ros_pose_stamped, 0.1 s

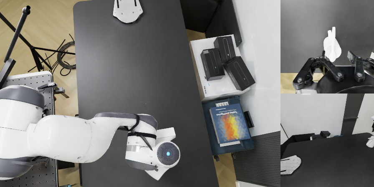R 646 -199 190, 2 -1 -100, 100 0 2, 70. Camera 550 -195 1247, 5 28 -96, 99 -17 0
pose: {position: {x: 0.6457, y: -0.1993, z: 0.1905}, orientation: {x: 0.708, y: 0.706, z: 0.005, w: 0.011}}
gripper: {position: 0.0698}

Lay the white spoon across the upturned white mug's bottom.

pose: {position: {x: 0.6107, y: -0.2008, z: 0.2692}, orientation: {x: 0.706, y: 0.708, z: 0.000, w: -0.001}}
gripper: {position: 0.0878}
